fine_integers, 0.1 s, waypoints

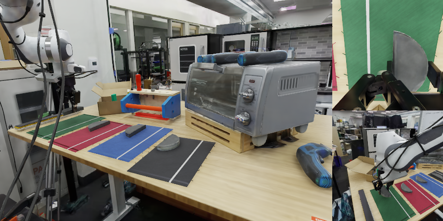R 544 481 61, -1 4 -100, -2 100 4, 50. Camera -16 -410 305, 81 52 -28, 53 -85 -5
54422,48092,6107,239,-31356,-635,4958

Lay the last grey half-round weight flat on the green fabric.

55582,49895,3575,-262,-31415,44,941
